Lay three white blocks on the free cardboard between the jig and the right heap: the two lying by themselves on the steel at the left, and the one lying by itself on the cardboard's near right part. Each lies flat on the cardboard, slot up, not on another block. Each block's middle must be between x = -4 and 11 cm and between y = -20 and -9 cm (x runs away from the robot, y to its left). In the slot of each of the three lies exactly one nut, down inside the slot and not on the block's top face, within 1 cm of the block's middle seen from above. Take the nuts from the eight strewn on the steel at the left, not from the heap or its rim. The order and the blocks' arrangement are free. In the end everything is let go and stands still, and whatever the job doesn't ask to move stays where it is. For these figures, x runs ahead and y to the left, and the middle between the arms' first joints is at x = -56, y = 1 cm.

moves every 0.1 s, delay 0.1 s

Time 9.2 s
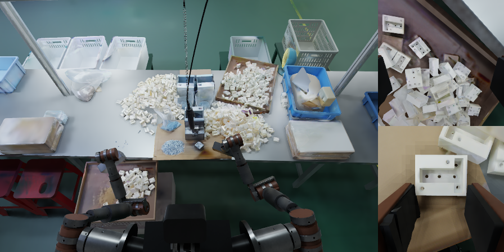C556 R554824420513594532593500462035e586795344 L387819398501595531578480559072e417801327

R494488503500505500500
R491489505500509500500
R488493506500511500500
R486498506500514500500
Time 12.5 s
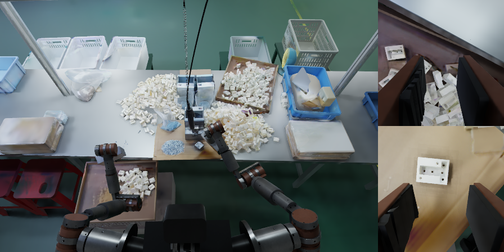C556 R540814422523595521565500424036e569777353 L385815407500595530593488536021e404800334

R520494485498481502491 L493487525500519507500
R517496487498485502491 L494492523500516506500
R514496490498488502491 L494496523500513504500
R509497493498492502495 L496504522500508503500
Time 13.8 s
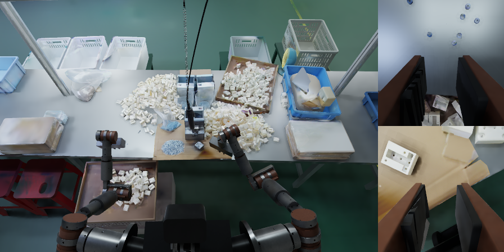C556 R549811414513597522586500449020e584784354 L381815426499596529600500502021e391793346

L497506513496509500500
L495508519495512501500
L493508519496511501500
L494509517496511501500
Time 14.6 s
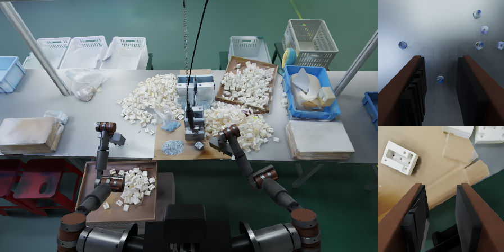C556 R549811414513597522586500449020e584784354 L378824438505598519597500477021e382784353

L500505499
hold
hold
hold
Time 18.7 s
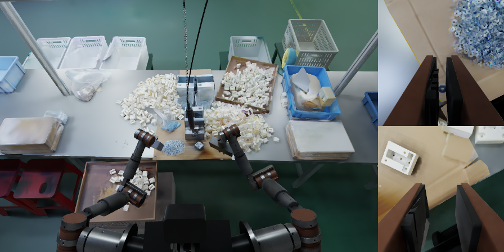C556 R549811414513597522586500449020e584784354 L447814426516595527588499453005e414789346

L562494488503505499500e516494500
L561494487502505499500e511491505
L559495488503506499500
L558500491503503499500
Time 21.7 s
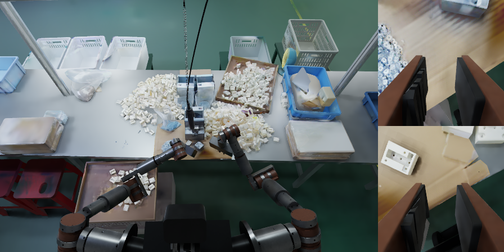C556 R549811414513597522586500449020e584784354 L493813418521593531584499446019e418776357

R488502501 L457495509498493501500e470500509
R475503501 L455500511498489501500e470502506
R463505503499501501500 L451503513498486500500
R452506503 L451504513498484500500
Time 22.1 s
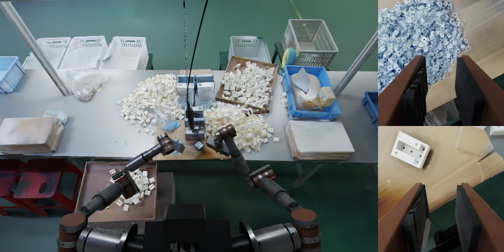C556 R542813415513597521585500448020e579782353 L474811422516594530590498456019e406776360

R445507503498500501500 L450505513498483500500
R446507502 L450505513498484500500
R448506502498500501500 L449505513498484500500
R456505502 L449504513498483500500
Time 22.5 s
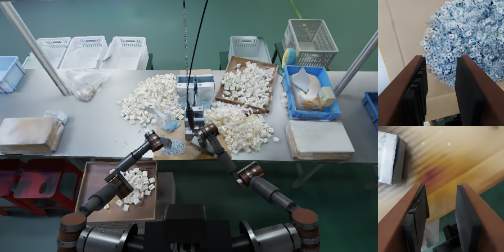C556 R519817417512598518585500447020e563773353 L452813427509595530598497480019e396779359

R464503502499501501500e480470505 L449504513498483500500e486506495
R474509501e488477505 L450504513498484500500e487505495
R484515501 L451505513498484499500
R492514500 L450504513498483500500
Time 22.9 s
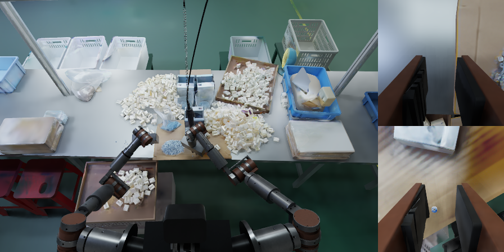C556 R506820418510598518584501446020e555763354 L430814433502596529600496506019e389781357

R498510499 L450504513498483500500
R500505500 L450504513498484500500
Re505495506 L449504513498484500500
Re506495506 L450504513498483500500
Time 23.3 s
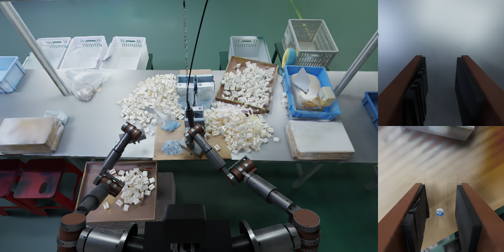C556 R504824417510598517584500446020e553762353 L408817437495597524595497531019e381780357

R501499501 L450504512498483500500e492492504
L451503512498484500500e493491505
L453503512498484499500
L460502511498487500500
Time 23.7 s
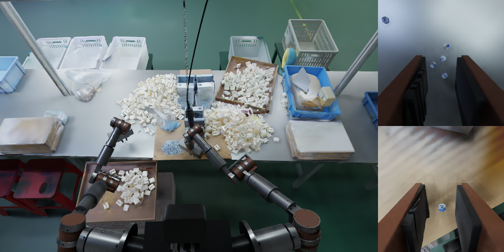C556 R503824417510598517585500447020e554761354 L386819442490598519584498555019e376776359

L466502509498489500500
Re505495506 L475508507499492500500
Re505494506 L482514505500494500500
R502499502 L491514502500497500500
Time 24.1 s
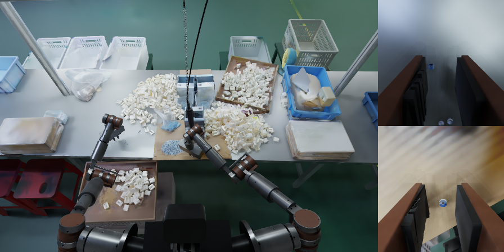C556 R503824416510598517585500447020e555761355 L372822446487598516575499567019e373772361

L497512500
L499506499
hold
hold
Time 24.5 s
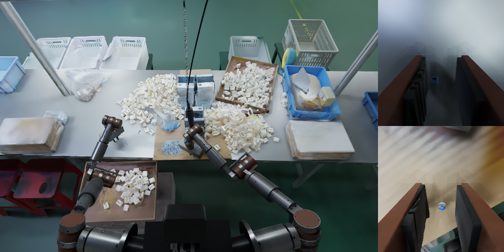C556 R503824417510598517585500447020e555760356 L371825447487598515573499568019e373772361

hold
hold
hold
R500502500500498500500
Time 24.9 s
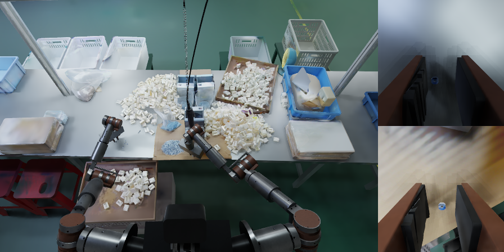C556 R503824417510598517585500447020e556760356 L371825447487598515573499568019e372772361

R500503500500497500500
R501504500500497500500
R501505500500497500500
R500505500
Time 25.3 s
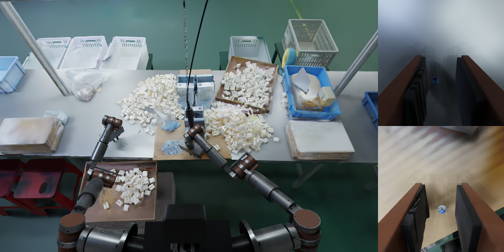C556 R503825417510598518587500450020e556761356 L371825447487598515573499568019e372772361

R500503500e503496504
R500502500e503495504
R501502501
R500502500
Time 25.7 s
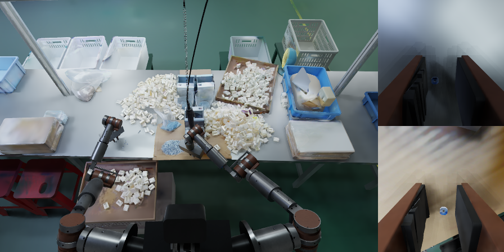C556 R503826417509598518587501451020e557760357 L371825447487598515573499568019e372772361

R500503500
R500502500
R500500500
R500501500500499500486
R500501500500499500486
R501501499e500496502
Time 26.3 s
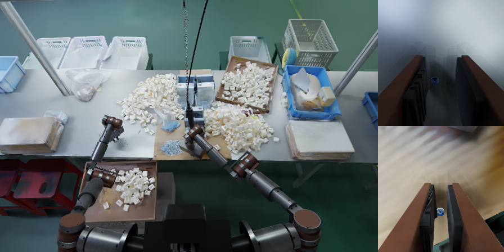C556 R503826417510598518587501451007e558761357 L371825447487598515573499568019e372772361

R501498499
Re497496500
hold
hold
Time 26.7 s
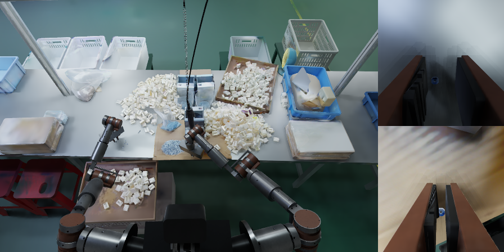C556 R503826417509598518588501452005e559761357 L371825447487598515573499568019e372772361

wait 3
R500496500500500500495
R500491500500500500495
R501484500
R502479500500501500507
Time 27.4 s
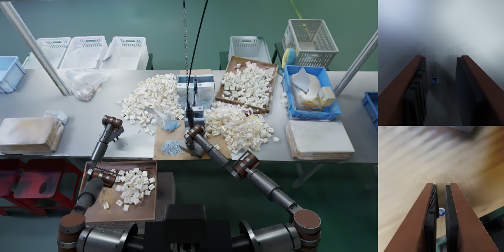C556 R504824416509598518588500452005e559760358 L371825447487598515573499568019e372772361

R509484501500505500500
R515489501500508500500
R525490501500511500500
R534490501500515500500
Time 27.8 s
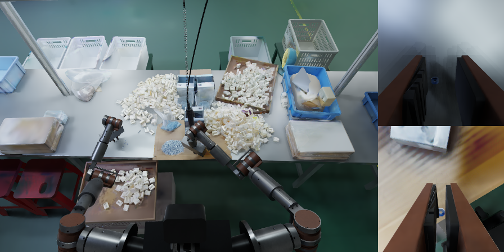C556 R509817417511598517583500444006e562760360 L371825447487598515573499568019e372772361

R539493506500517500500
R541496510500518500500e527505510
R538499511500516500500e524503508
R534500512501513500500
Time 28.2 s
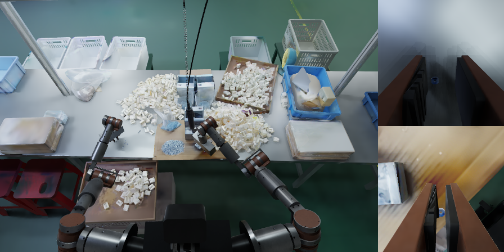C556 R525814420515598513565500424006e572764363 L371825447487598515573499568019e372772361

R528504512500509500500
R525508512500505500500
R516507509
R509506505
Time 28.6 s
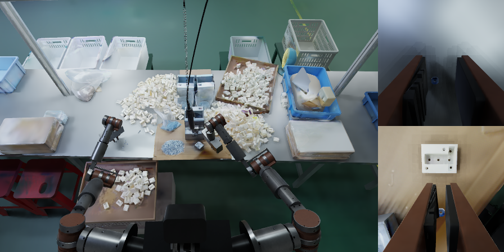C556 R537816425516598512556501417006e579765365 L371825447487598515573499568019e372772361

R504502502
hold
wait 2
R504504503
R507508506
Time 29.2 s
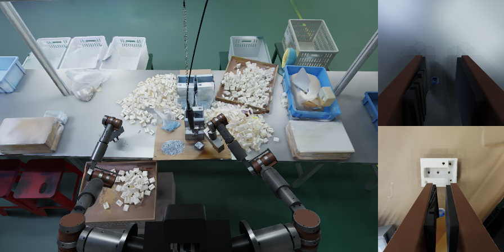C556 R539817426516598512556501417006e581766365 L371825447487598515573499568019e372772361

R510510508
R511510509
R509507507
R507504504
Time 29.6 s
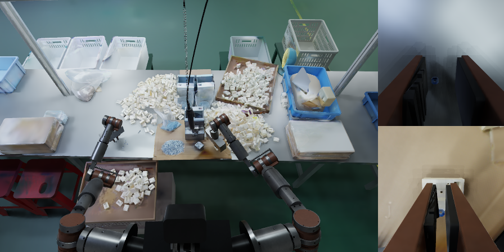C556 R542821429516598512556501417006e582766366 L371825447487598515573499568019e372772361

R504502502499500500525
R501501500499500500525
R499500500500500500507
hold
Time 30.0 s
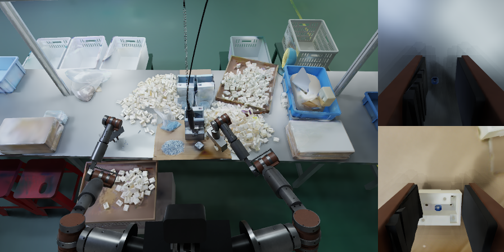C556 R544823430517598510556499417031e583766366 L371825447487598515573499568019e373772361

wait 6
L499503499499498500500
L498505498499496500500
L498504498500497500500
L498505497500497500500
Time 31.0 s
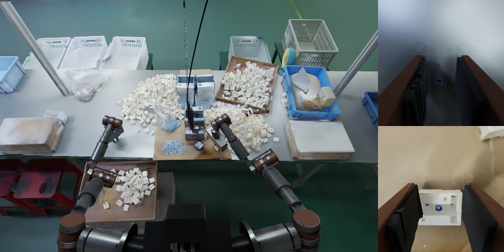C556 R544823430517598511556500417031e583766366 L370827446486598514571500570019e373772361

L498505498
L499504500
L500503500
L500502500
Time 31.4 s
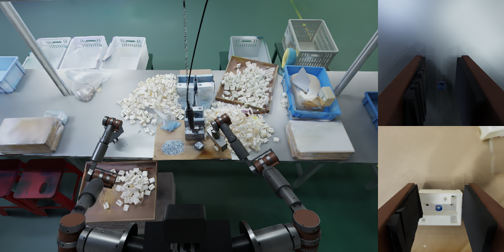C556 R544823430517598511556500417031e583766366 L370828446486598514569500572019e373773360

L500501500
L500500500
L500500500500501500487
L500501500500501500487
L500502499
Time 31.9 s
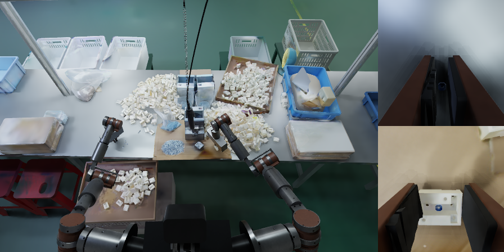C556 R544823430517598511556500417031e583766366 L370828446486598514569500572007e373773360

hold
hold
hold
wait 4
R499494499 L500495500500500500495
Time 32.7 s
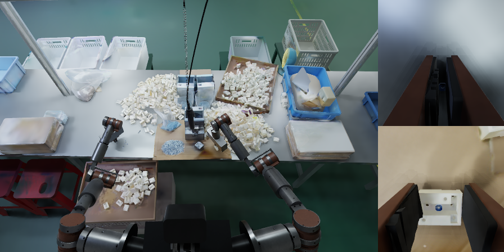C556 R544823430517598511556500417031e583766366 L370828446486598515570499572006e373773360

R497488498 L500490500500500500495
R500481492501498499500 L502484500
R504476487501496499500 L504479501501500500507
R513485483502494499500 L512486502503503501500
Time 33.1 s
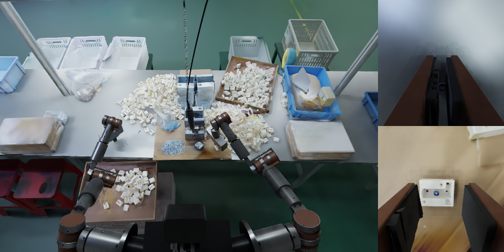C556 R543815428517598512557500418031e585766366 L370824445486598514570500572005e373773361

R522494480502492498500 L520493503504505502500
R530497475502489497500 L532495503506507504500
R536498470503487497500 L541495505508510505500
R540498468504486497500 L547495505509512505500
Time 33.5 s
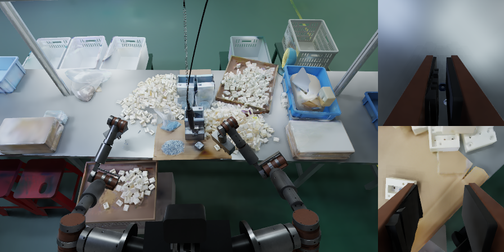C556 R554811418517597518569501427031e598773364 L381819447483596524576497565005e377776360

R541498468504486497500 L550494505509512506500
R538499469503487497500 L551495505509511506500e525513493
R535499471503488497500 L551494505510511505500e525512493
R528499477502490497500 L549494504509512505500
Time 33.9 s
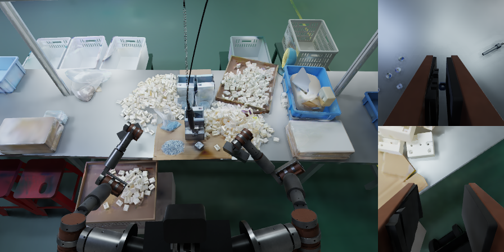C556 R570810404516595527583502444031e618779359 L402816450480589540586497551005e385781357

R523499482501492497500 L547495504508511506500
R515499488501495499500 L539496504507509505500
R510500493501498499500e520491500 L532496503506508503500
R505500497e515488503 L522501509504506503500
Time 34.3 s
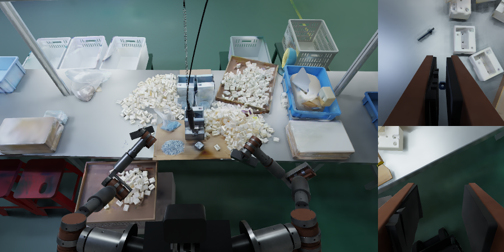C556 R578810397516594530588500452031e630780355 L420814452481582553593498537005e393783356

R502499500 L515506514503504502500
L506505512502502501500e507498501
L500504510
Re507492503 L500503505
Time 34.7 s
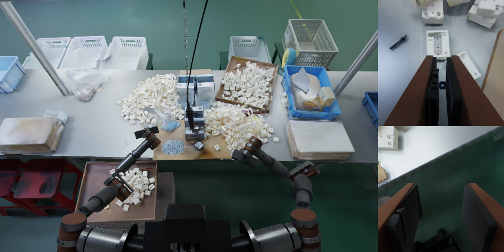C556 R580810396517594530588499453031e633777356 L426816457482580558595499531005e395783356

Re507492503
R502499501
hold
hold
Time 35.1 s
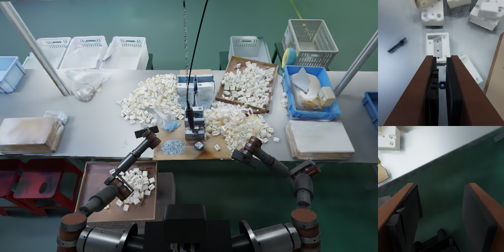C556 R579809397517594531588500453031e634776357 L426816458481580558595500531005e396782356

hold
L497502505
L494505510
L494505510
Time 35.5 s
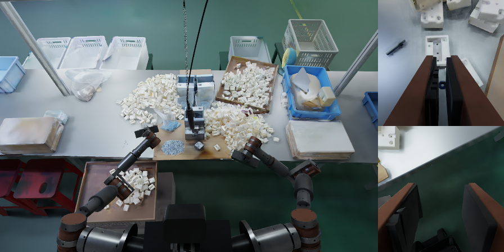C556 R579810396517594531588500453031e634775357 L425817459481579558595499531005e396782357

L494505509
L497502505
hold
hold
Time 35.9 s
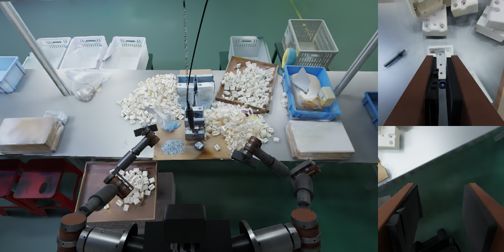C556 R579810396517594531588500453031e634775357 L423819462481579558595500531005e395781358

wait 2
L498502504
L497505508
L496506510
L496506511
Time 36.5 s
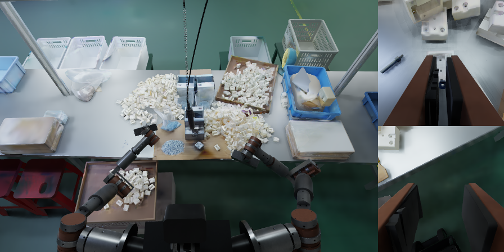C556 R579810396517594531588500453031e634775357 L422820465481579558595500531005e396780359

L497505509
L498503506
L499501503500500500531
L500500500500500500531
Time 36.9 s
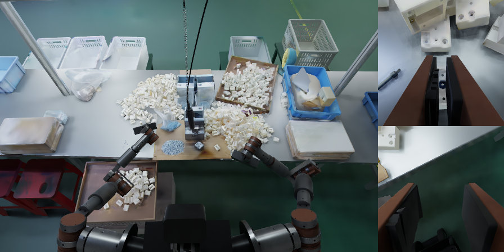C556 R579810396517594531588500453031e634775357 L421822468481579558595500531015e396778360

L500500500500500500512
hold
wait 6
L500500502500499500500
L499501505500497500500
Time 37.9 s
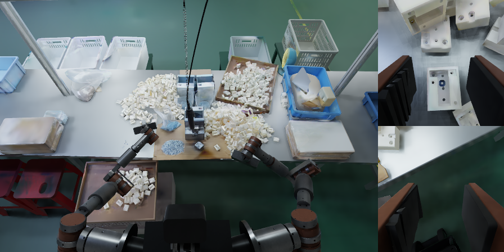C556 R579810396517594531588500453031e634775357 L421822468481579558595500532036e396777360

L499503505
L499505504500498500500
L499507502
L501506500
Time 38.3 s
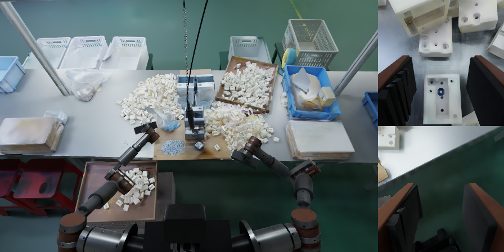C556 R579810396517594531588500453031e634775357 L420824470479580557594500535036e398775361

L500505500
L500505500
L500503500500500500487
L500500500500500500487
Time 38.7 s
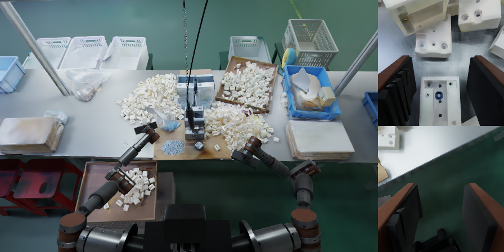C556 R579810396517594531588500453031e634775357 L420825471479579557594499535032e398775361

hold
hold
hold
L500501500500500500506
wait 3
L500495500
L500490500
L501482499
